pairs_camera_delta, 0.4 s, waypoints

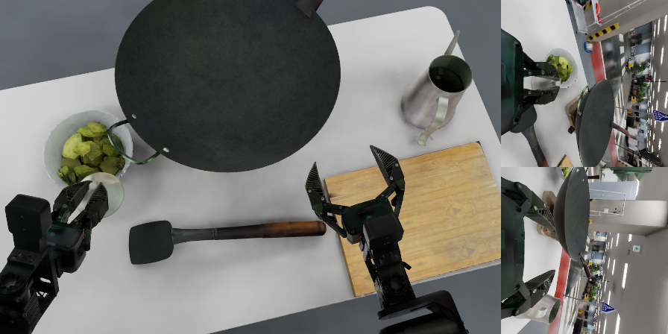R 153 -36 890, -25 -88 41, 96 -29 -4, 96. L -268 36 885, 17 -58 80, 98 19 -7, 16. Camera 998, 0 -34 -94

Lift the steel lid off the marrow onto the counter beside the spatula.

R: position x=-45 y=+91 z=-8 rotation rx=-9.6 ry=-0.7 rz=-11.5 | L: position x=+88 y=+96 z=-33 rotation rx=+0.3 ry=+2.3 rz=+5.3 grip=-16
